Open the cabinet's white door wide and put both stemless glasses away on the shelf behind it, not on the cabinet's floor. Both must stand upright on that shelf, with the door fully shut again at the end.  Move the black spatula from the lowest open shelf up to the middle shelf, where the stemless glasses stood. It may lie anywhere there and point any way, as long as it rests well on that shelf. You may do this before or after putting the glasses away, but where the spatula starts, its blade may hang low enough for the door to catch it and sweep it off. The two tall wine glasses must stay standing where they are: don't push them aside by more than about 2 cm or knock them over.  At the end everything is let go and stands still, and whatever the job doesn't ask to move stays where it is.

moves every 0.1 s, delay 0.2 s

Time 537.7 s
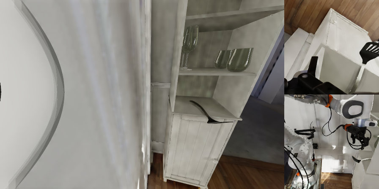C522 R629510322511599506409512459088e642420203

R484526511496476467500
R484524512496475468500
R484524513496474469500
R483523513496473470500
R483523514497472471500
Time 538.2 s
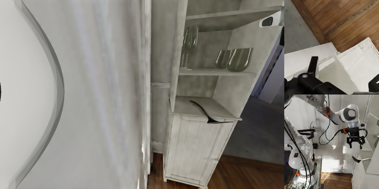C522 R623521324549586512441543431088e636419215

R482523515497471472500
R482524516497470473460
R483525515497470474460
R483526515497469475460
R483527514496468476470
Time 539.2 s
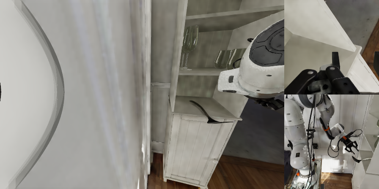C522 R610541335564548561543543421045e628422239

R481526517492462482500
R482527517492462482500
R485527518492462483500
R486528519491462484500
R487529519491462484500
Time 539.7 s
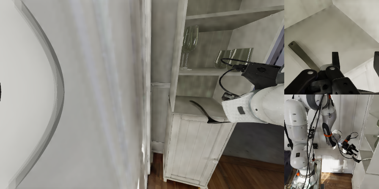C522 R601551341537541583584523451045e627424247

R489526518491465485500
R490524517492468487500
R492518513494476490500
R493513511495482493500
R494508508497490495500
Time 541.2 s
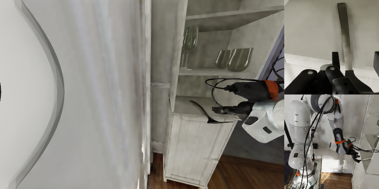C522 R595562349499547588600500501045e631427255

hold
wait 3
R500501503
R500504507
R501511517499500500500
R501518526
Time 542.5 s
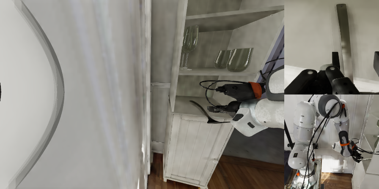C522 R596569362499548588600499502045e632433266

R496529530
R495523521
R494517515
R495511509
R495507506
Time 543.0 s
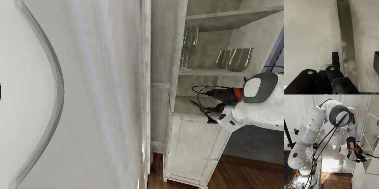C522 R597579373498549587600500502045e632442277

R496504503
R496501501
R497500500
R497500499
R497500499499500500460
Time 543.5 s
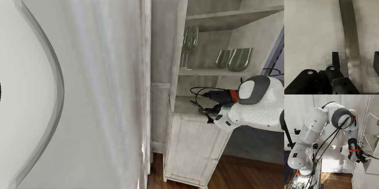C522 R596580374498550587600500502045e632445279

R497500499500500500460
R498500499500500500460
R498501498500500500469
R498501498500500500479
R499501498500500500485
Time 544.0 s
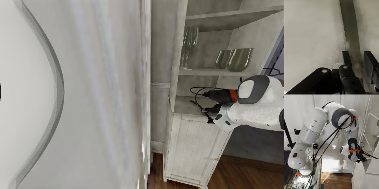C522 R596580375498550587600500502015e632445279

R499501498500500500485
R499501498500500500485
R499501498
R499501498
R499501498
R499501498
R500499499
R502497499
R502492500
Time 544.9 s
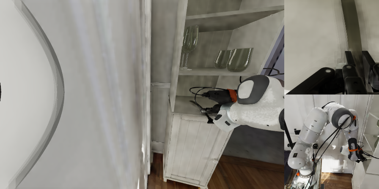C522 R595580374497549587600500503015e632444279

R502487501
R502481502
R502476503
R503475503
R504475504
R504478503
R505482503
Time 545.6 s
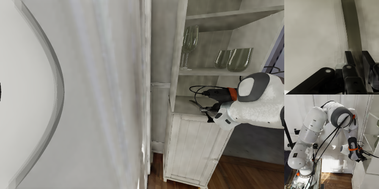C522 R594578375497550586600501503015e632443278

R505484502
R505486502
R505486502
R505486502
R505487501
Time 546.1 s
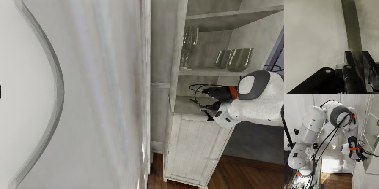C522 R594577375497550586600501503015e632442277

R504490500
R504494499
R503499499
R502501500
R501503501
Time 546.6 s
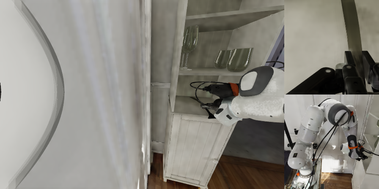C522 R595573375498549587600500503015e632440275

R500502501
R500502501
R499502501
R499502501
R499502501
R499502501
R499502501
R499502496
R499501492
R498499477
R497495464
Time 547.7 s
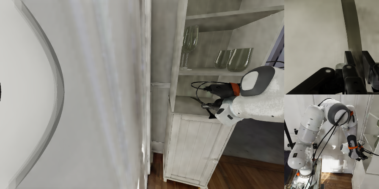C522 R596573374498550587600500502015e632440274

R491489447502502500490
R487482436504504500490
R479476427506506500490
R473473422508507500490
R472467423510508500490
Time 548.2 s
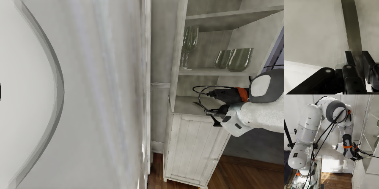C522 R592575357501552585600499499015e629436269

R474462425511508500490
R479450433512509501490
R483439440513510501490
R487424455515509501490
R490414466516507499490
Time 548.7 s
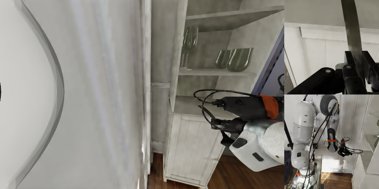C522 R581566329513546588599498487015e622429253

R495404481516504498490
R498399492516502498490
R502396502516501498490
R504396506515500498490
R505400510514499498490
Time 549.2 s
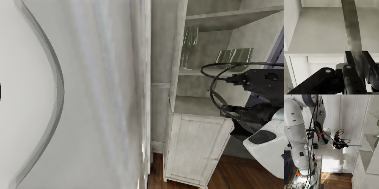C522 R576536322520531593598499479015e626421228

R507404513513499499490
R508414515511499499490
R509422515509499499490
R506441512507499500490
R503455509505499500490
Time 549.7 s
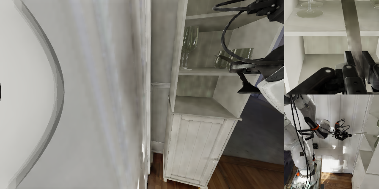C522 R578504328521517596598499479015e636420207

R500472506503499501490
R499483504
R498489503
R498492503
R498492503
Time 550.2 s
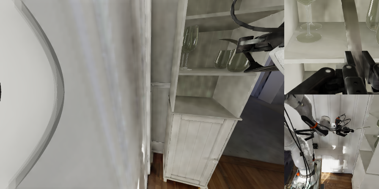C522 R579495329521513597598499479015e640421200

R498492503
R498492503
R498494502
R498496501
R498499500
hold
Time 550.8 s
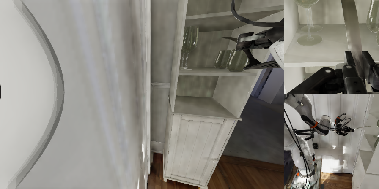C522 R579493330521513597598500479015e640421200

hold
hold
hold
hold
hold
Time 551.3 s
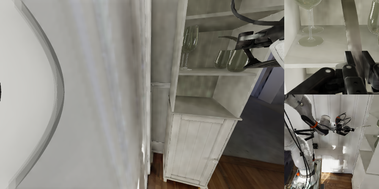C522 R578492330520513597598500480015e640421201

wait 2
R499503503499501500490
R496505507498503501490
R489510517494507502490
R483514526490511504490
R477520537485516505490
R472525546482519506490
R473529552480519506490
R475532555480518506490
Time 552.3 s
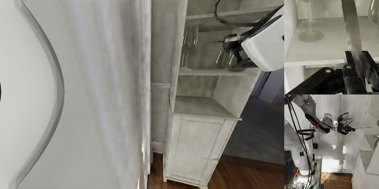C522 R573495337529523593595502470015e635420212

R488532557481514505490
R499530557483511505490
R511526556485507505490
R517523555486504506490
R519519552488502506490
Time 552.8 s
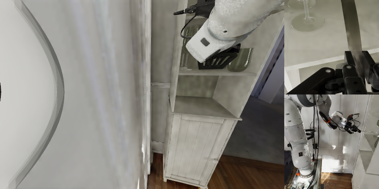C522 R571504357540542581590500455015e627421236

R519515550490502505490
R518512546493501504490
R516511545495501503490
R515510543496500502490
R515509544
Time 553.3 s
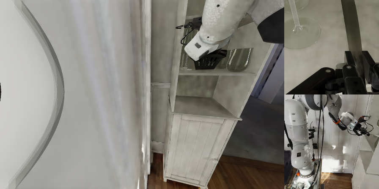C522 R581509375540552576588500453015e627424247

R514508542
R513508539
R510507533
R508507529
R504508523
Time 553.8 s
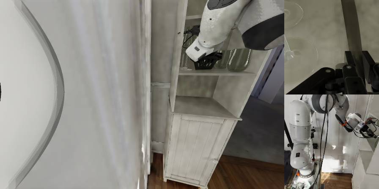C522 R588512389540553575588499453015e628427255

R503509518
R500510513
R498510509
R497508506
R496506505
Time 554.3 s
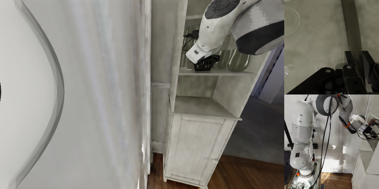C522 R591515394540553575588498453015e628430259

R497504504
R497504504
R497504504
R497504504
R497504503500500502514
R497504503500500502513
R498503502500500502513
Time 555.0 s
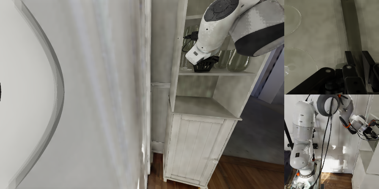C522 R591515395540553575589498454015e628430260

R498502501500500501505
hold
R499499499
R499499498
hold
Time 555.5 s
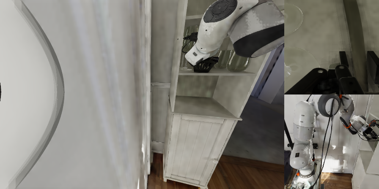C522 R590516396539554575589499454028e628431261

hold
R501499499
R502499499
R502499499
R501499499
R501500498
hold
R501498498
R501496497
R500491495
R500486492
R497481485
R495478478
